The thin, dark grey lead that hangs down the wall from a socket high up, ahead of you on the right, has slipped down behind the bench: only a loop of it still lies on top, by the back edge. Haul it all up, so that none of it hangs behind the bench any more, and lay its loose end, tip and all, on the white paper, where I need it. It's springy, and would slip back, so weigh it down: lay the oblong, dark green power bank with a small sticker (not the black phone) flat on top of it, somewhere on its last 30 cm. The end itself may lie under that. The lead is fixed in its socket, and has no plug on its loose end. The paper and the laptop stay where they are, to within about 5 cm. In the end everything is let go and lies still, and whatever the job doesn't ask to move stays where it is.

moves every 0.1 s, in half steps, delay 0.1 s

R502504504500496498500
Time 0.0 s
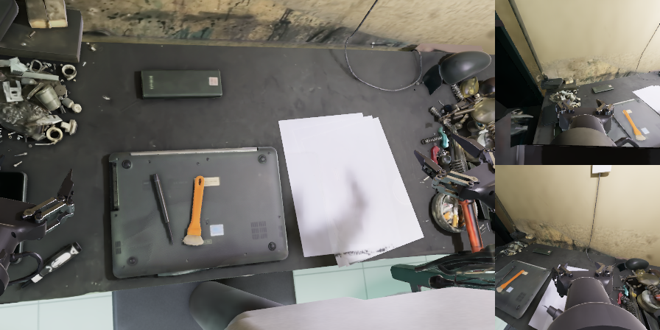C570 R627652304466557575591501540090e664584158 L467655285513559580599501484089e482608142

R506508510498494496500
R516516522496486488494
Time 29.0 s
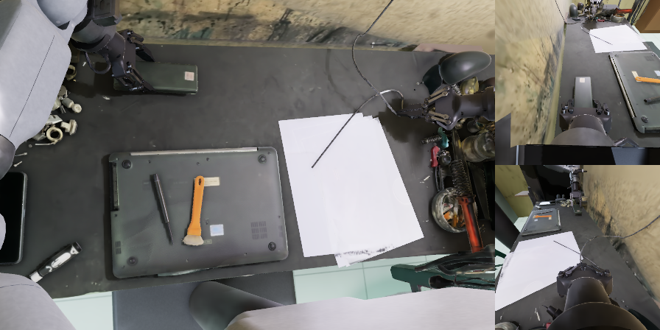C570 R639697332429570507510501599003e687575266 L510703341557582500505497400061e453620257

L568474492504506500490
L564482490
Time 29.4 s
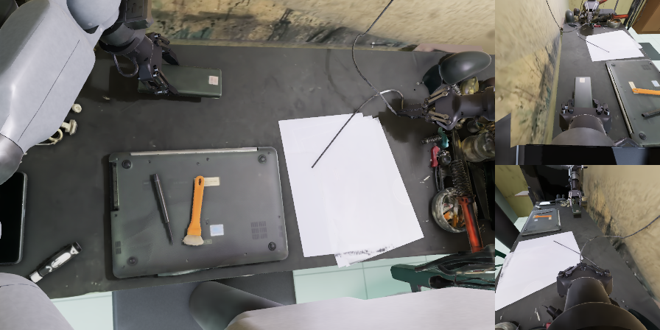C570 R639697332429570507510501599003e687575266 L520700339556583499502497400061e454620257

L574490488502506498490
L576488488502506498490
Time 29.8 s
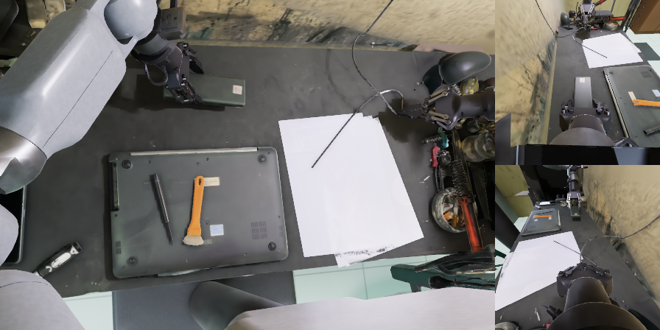C570 R639697332429570507510501599003e687575266 L535700335556583497499497400061e458623258

L574490486502506498490e518504514
L574490488e520502514
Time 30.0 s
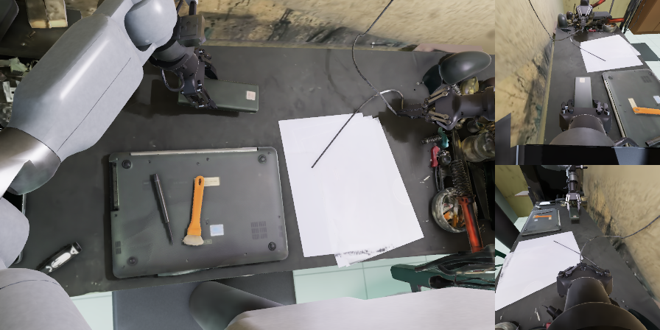C570 R639697332429570507510501599003e687575266 L541701333556583496498497400061e460624259

L574488488502504498490
L576486488502504496490
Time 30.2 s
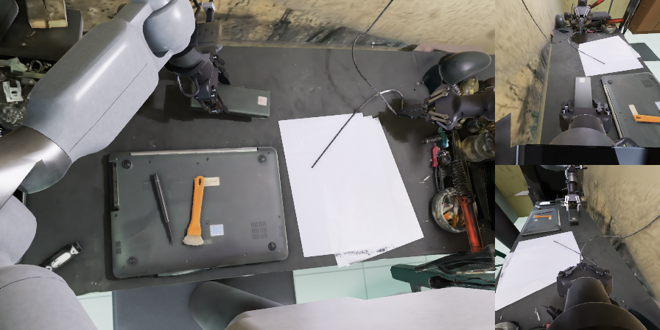C570 R639697332429570507510501599003e687575266 L549700331556583496496497400061e462624260

L574488488502504498490
L572490486502504498490
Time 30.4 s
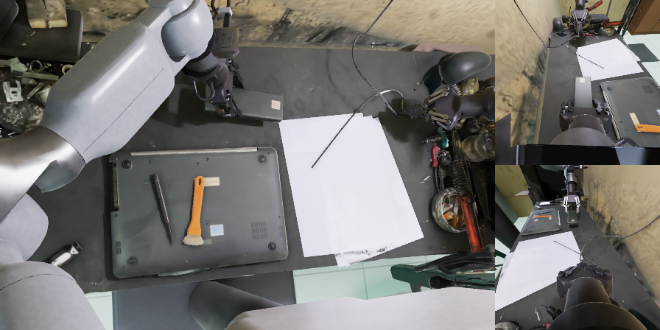C570 R639697332429570507510501599003e687575266 L554700330556583495495497400061e464625261

L574490486502504498490
L574490486502504498490
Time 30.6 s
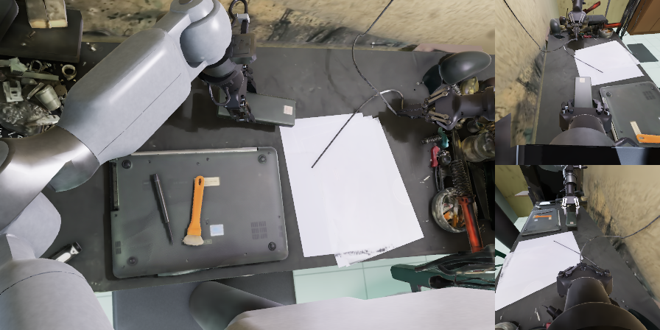C570 R639697332429570507510501599003e687575266 L562700327556583494494497400061e468627262

L572490488
L572490488502504498490
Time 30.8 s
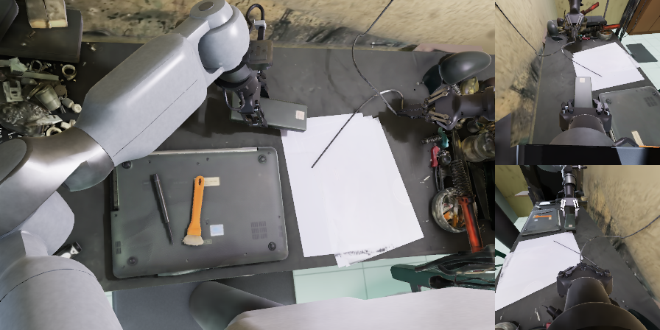C570 R639697332429570507510501599003e687575266 L567700326556583494493498400061e471628263

L574492486502506498490
L574490486
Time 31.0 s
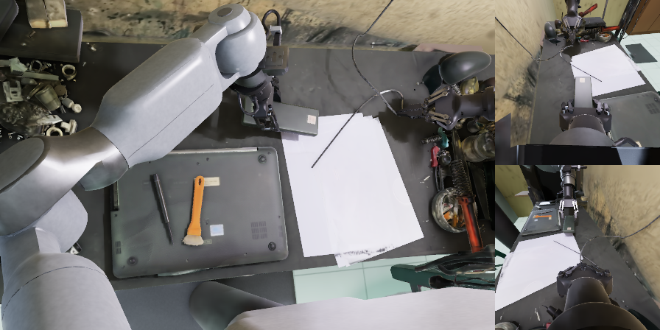C570 R639697332429570507510501599003e687575266 L576700323556582493490498401061e476629264

L570490488500504498490
L572492488
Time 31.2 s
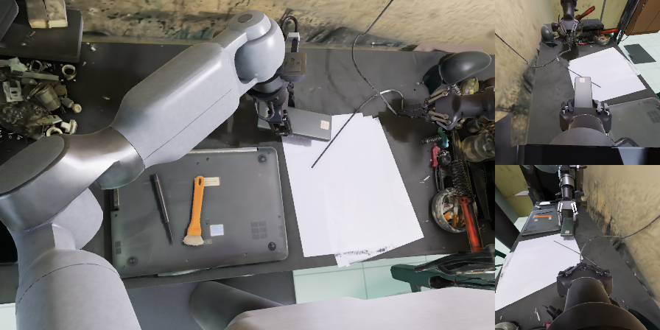C570 R639697332429570507510501599003e687575266 L581700322556582492489498401061e479629265

L570492488502504500490
L570492488
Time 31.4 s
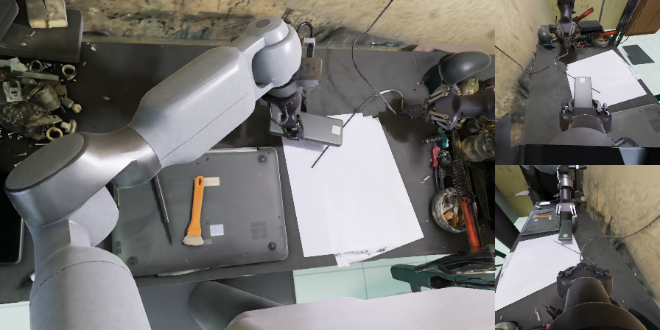C570 R639697332429570507510501599003e687575266 L588700320556582491488498401061e483630267

L572494488502504498490
L566494490
